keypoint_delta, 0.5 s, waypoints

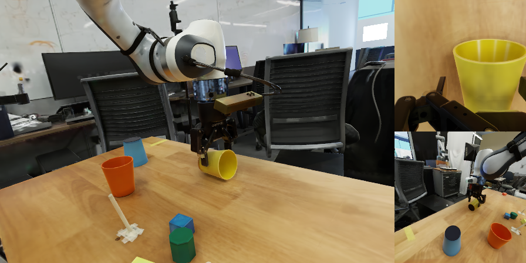R 26 253 588, 0 100 -3, -75 -2 -67, 88. Camera 291, -3 27 96, 99 12 0

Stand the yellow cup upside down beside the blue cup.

R441533549603443390601447391
